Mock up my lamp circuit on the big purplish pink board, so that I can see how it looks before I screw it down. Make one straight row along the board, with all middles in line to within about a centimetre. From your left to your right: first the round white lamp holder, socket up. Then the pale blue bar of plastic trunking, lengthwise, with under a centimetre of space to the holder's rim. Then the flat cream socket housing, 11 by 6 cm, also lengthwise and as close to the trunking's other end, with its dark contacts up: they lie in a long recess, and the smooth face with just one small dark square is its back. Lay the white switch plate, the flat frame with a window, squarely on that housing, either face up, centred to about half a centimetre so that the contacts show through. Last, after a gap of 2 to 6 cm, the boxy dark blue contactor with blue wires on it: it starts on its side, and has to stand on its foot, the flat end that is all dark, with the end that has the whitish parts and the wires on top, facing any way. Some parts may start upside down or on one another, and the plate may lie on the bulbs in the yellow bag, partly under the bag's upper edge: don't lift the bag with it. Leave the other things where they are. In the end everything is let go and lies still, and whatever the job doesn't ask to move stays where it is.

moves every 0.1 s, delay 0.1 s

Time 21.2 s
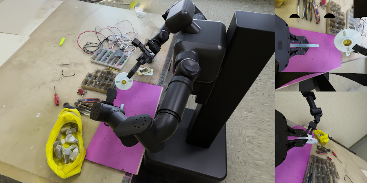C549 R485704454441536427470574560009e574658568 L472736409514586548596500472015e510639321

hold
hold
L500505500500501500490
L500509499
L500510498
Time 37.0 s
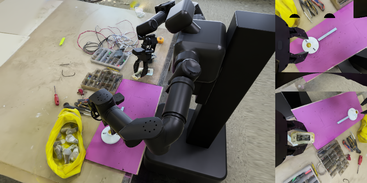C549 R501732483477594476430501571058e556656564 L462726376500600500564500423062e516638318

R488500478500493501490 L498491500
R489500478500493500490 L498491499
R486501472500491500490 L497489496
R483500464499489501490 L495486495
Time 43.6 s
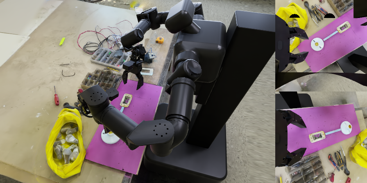C549 R490731456485595473418503557094e527656543 L457709369500600500564500423062e519638316

R511499524501512498500
R512499524501512498500
R515496528502516498500
R513498523502511498500
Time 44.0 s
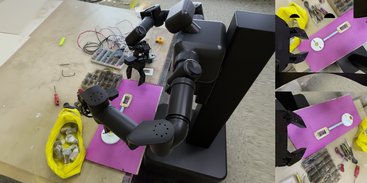C549 R495730466483596478431504573094e534655550 L457709369500600500564500423062e519638316

R513498523501511498500
R515497529501516498500
R513499523501512498500
R513498522502512498500
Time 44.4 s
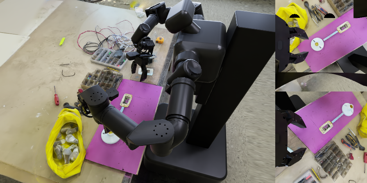C549 R500729476482597483446505584094e542654558 L457709369500600500564500423062e519638316

R515496528502516498500
R513498523501512498500
R514498523501512498500
R515496528502516498500
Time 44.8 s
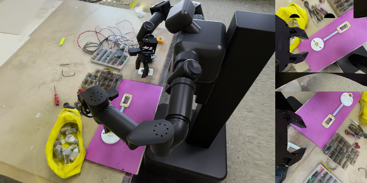C549 R505728485482598489465504593094e552652564 L457709369500600500564500423062e519638316

R512497522502512498500
R513497522501512498500
R515496528501516498500
R512497524502512498500
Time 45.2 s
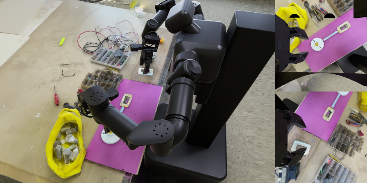C549 R510727494483598493482503598094e560650567 L457709369500600500564500423062e519638316

R511497520501510499500
R511497520501511499500
R512497521501511498500
R509498514501508499500
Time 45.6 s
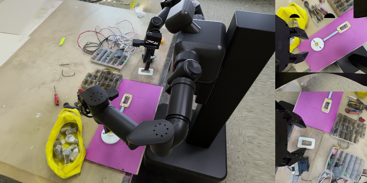C549 R515726503485599498500502600094e570646571 L457709369500600500564500423062e519638316

R505501512501506499500
R505505509501505499500
R504506509501504499500
R504505507501503499500
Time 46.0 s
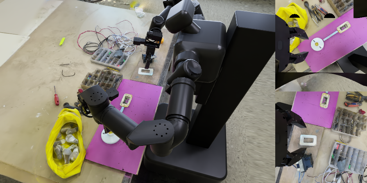C549 R516727507485599500506501600094e573645571 L457709369500600500564500423062e519638316

R503504507500503499500
R503505507500503500500
R503505507501504500500
R504504505501503499500
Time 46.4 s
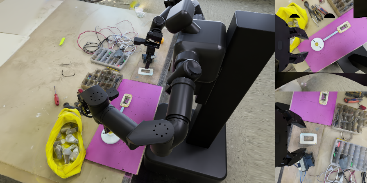C549 R517729509485599501511501599094e575644572 L457709369500600500564500423062e519638316

R503502503
R502501503
R501500502
R501500502
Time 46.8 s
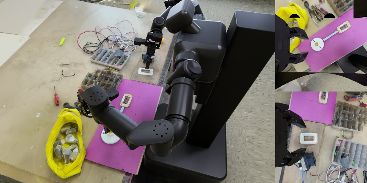C549 R517730510486599501512500599094e576645572 L457709369500600500564500423062e519638316

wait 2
R498513502
R496523502
R499521500
R499518499
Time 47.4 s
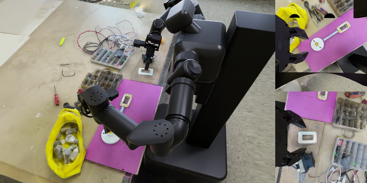C549 R516736511486599502512500599094e575647571 L457709369500600500564500423062e519638316

R498516499
R499515499
R499512499
R499510499
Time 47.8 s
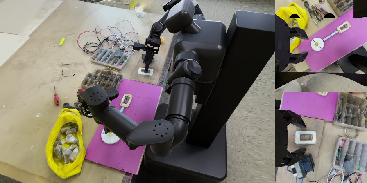C549 R516741511486599502512500599094e574649571 L457709369500600500564500423062e519638316

R499507498
R499507498
R499507498
R499507499
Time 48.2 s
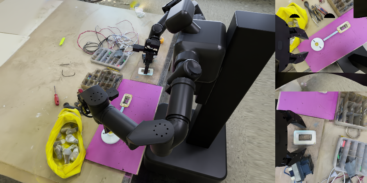C549 R515744511486599502512500599094e573650570 L457709369500600500564500423062e519638316

R499507499
R499505499
R500502498
hold
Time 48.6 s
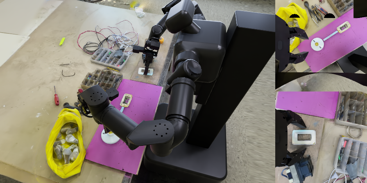C549 R515746511486599502513500599094e573651570 L457709369500600500564500423062e519638316

hold
R499500499499500500460
R499500499499500500460
R500500500500500500460
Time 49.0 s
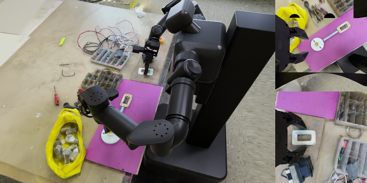C549 R514745511486599502513500599071e573651570 L457709369500600500564500423062e519638316

R502499500500500500460
R501499500500500500460
R501499500500500500460
hold
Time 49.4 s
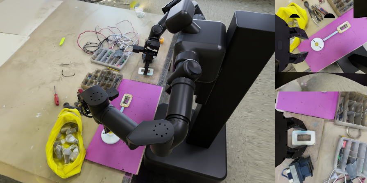C549 R515745511486599502513500599071e573650570 L457709369500600500564500423062e519638316

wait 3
R500481499
R499463498500499500490
R486465486497492504490
R479478476495486507490
R485489480496490505490
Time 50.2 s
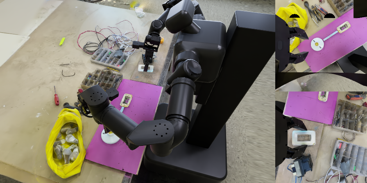C549 R513735507484599498506503600071e572648571 L457709369500600500564500423062e519638316

R484495480496489505490
R481498472495485506490
R485498480497490505490
R486498479497489504490
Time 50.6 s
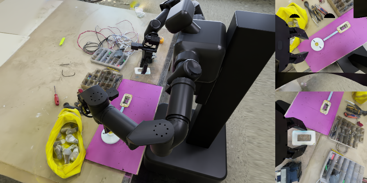C549 R507733497478597489488509599071e567649569 L457709369500600500564500423062e519638316

R483499473496484505490
R486498480497489504490e488510494
R487498480498489503490e486511493
R485499473497484504490
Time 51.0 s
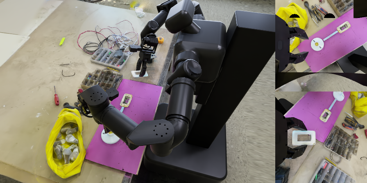C549 R502733489476595481470511595071e560652567 L457709369500600500564500423062e519638316

R483498466497481504490
R483498468498481504490
R484497467499481504490
R485498469500481503490
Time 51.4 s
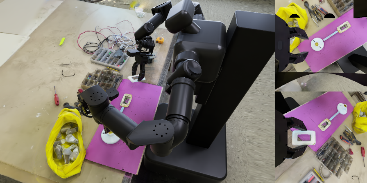C549 R497733477477593472448512584071e551655562 L457709369500600500564500423062e519638316

R487498469501480502490
R487498471503480501490
R488498471504481501490e463504470
R488498472505481501490e464501468
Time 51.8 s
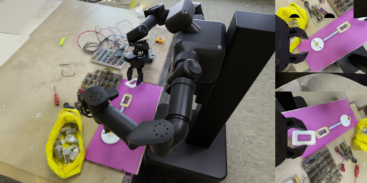C549 R492732465485594469424508564071e536656551 L457709369500600500564500423062e519638316

R489498472506482500490
R488497475507482500490
R492498484505489500490
R492498488506491500490e477478478
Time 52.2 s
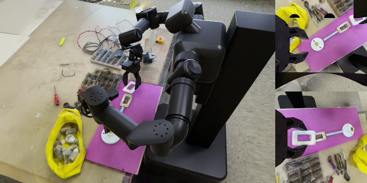C549 R488732455491596474411504546071e523653539 L457709369500600500564500423062e519638316

R493500489507490499490e475472475
R490497487507489501490
R493502492506492501490
R497505494504495500490
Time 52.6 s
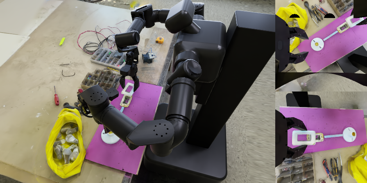C549 R486732451495598481406501535071e515646530 L457709369500600500564500423062e519638316

R498506496503497500490e491483488
R497505496503497500490e491480489
R496505499503496500490
R496505497503496500490
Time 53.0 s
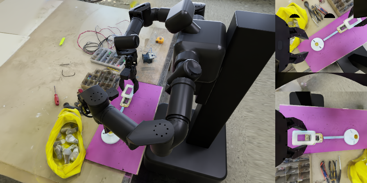C549 R486734449496599484405501531071e513642526 L457709369500600500564500423062e519638316

R498504497502497500490
R499502498
Re498493497
Re498493498
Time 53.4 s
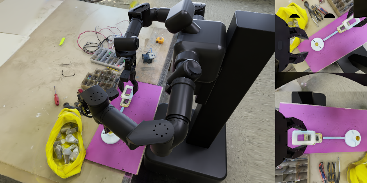C549 R485736448496599486404500528071e511641523 L457709369500600500564500423062e519638316

hold
hold
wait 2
R497505490
R495508483501500499490
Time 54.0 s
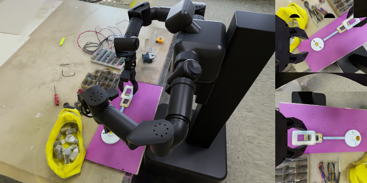C549 R484736448496599486404500528071e511640522 L457709369500600500564500423062e519638316

R497508484
R497508488
R497508490501500500490
R498507489
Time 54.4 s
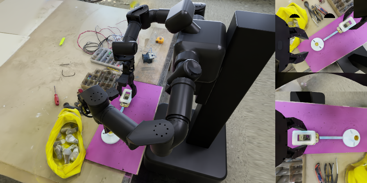C549 R483739442497599487404501528071e509641516 L457709369500600500564500423062e519638316

R498505491
R498505493501500499490
R499504496
R499505498
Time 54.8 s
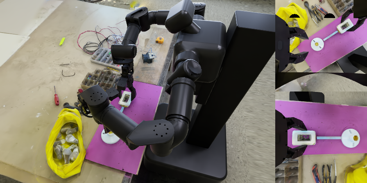C549 R482740439498599488404501527071e508642511 L457709369500600500564500423062e519638316

R500507500
R501508499
R501506499
R500503499
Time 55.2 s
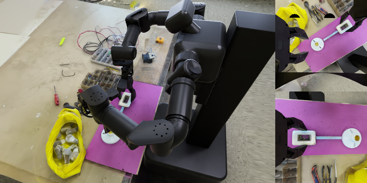C549 R482743438498599488404501527071e508643510 L457709369500600500564500423062e519638316

hold
hold
hold
hold
R500501500500500500536
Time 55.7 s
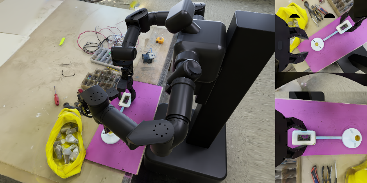C549 R482743438498599488404501527071e508643510 L457709369500600500564500423062e519638316

R500500500500500500536
R501500500500500500533
R501500500500500500517
R500500500500500500505
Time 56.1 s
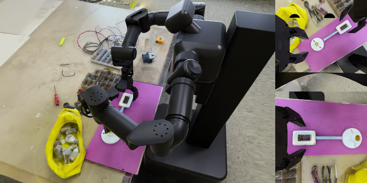C549 R482743438498599488404501528107e508643510 L457709369500600500564500423062e519638316

hold
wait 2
R500481502498499500500
R500463505496497500500
R493465507491493501500
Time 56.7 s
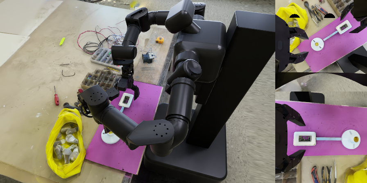C549 R483737439499599485403503525107e509641514 L457709369500600500564500423062e519638316

R491479507486489501500
R493491510485488501500
R495495512485489500500
R496496513486488500500
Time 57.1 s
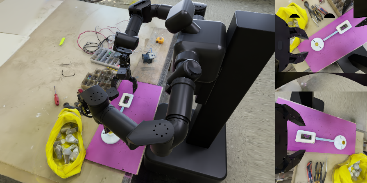C549 R480730440503593464400505507107e514636530 L457709369500600500564500423062e519638316

R495497516487488501500
R498497523489486503500e523508535
R500497531491485504500e526508535
R505498536496487505500
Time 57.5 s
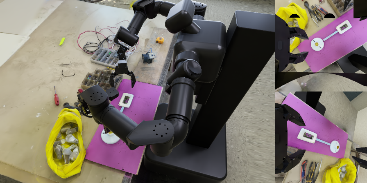C549 R479728446507587451401502488107e521637542 L457709369500600500564500423062e519638316

R506498539501489507500
R507497537503490507500
R507496536503490507500
R507496537503490508500
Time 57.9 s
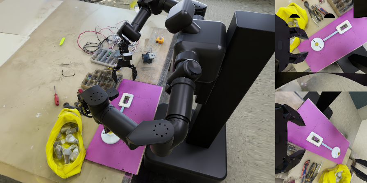C549 R481727462507588453405492469107e531635553 L457709369500600500564500423062e519638316

R506496538504491508500e526499522
R507497538504491508500e528501521
R507496535502490508500
R508497536503490507500
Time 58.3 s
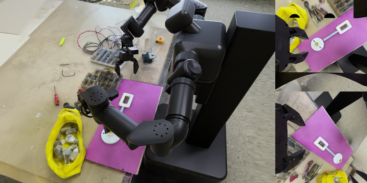C549 R484726475503591458412483456107e539634560 L457709369500600500564500423062e519638316

R506496538503491507500
R506496537503491508500
R506497538504491508500
R507496538504490508500
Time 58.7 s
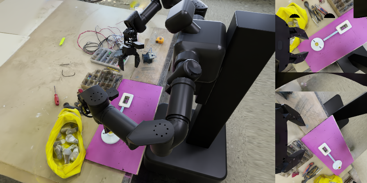C549 R487724491499593463423475441107e551632567 L457709369500600500564500423062e519638316

R507496538503490508500e529504511
R506497538503491507500e527505509
R509497536504491507500
R511496535505489508500
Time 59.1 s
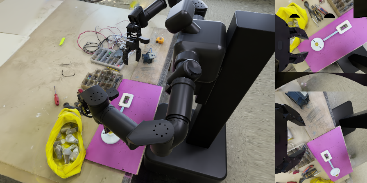C549 R490723503495594466434471430107e560633570 L457709369500600500564500423062e519638316

R509496530504491507500
R512497529504491506500
R517497530506488507500
R513497524505491505500
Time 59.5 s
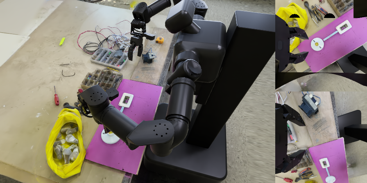C549 R497722517490596473452472417107e570632572 L457709369500600500564500423062e519638316

R516496521505490505500
R521496524507487507500
R516497518505491505500
R517496516505491505500
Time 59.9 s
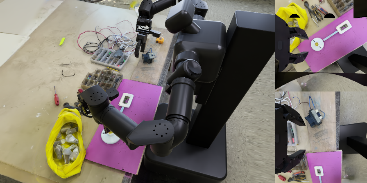C549 R504722525487597479467476409107e579632573 L457709369500600500564500423062e519638316

R523496520508487506500
R519497515506491504500
R518496514505491504500
R523497519507487506500
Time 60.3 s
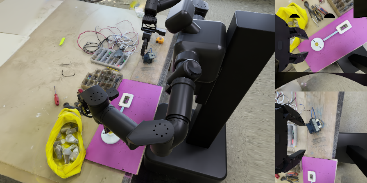C549 R513721532484598486483483403107e588632573 L457709369500600500564500423062e519638316

R518497516505491505500
R516497512505492504500
R516497514506491504500
R516497513505492504500
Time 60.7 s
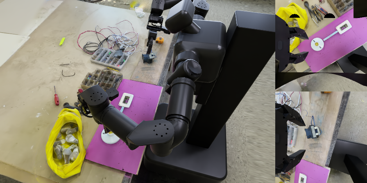C549 R521721538480598492499491400107e597633572 L457709369500600500564500423062e519638316

R511497510503494503500
R509500507503495502500e513496497
R507502507503496502500e511495497
R508504505502496502500
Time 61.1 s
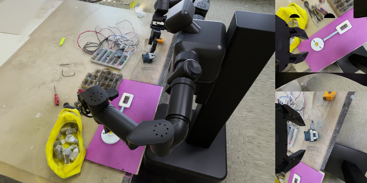C549 R524720542477597494506496400107e602633571 L457709369500600500564500423062e519638316

R507504505502497501500
R506503504502497501500
R505503504501497501500
R506502504501498501500
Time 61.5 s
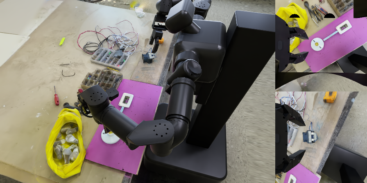C549 R526722544475597496512499401107e606633569 L457709369500600500564500423062e519638316

R505502503502498501500
R503501501
hold
hold
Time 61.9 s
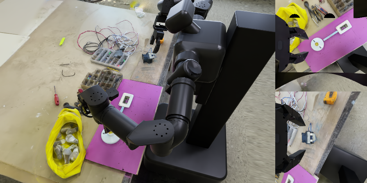C549 R528722545474597497514501401107e606633569 L457709369500600500564500423062e519638316

hold
R490509499500498500500
R479518499501496500500
R481527498
R490530497
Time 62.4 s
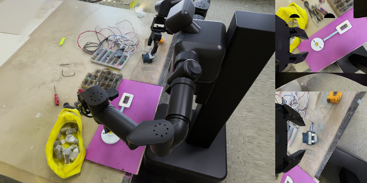C549 R522727545474596497517502401107e602633571 L457709369500600500564500423062e519638316

R498523498
R498519498
R496517499
R497517499
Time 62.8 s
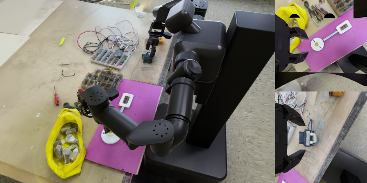C549 R520735544474597497517502401107e597634572 L457709369500600500564500423062e519638316

R498514499
R498511499
R499507500
R499506500
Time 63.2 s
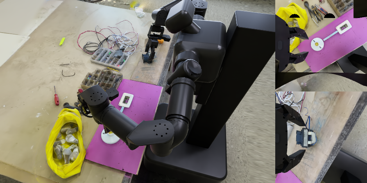C549 R519740544474597497517502401107e594634572 L457709369500600500564500423062e519638316

R498507500
R498508500
R498508500
R499506499
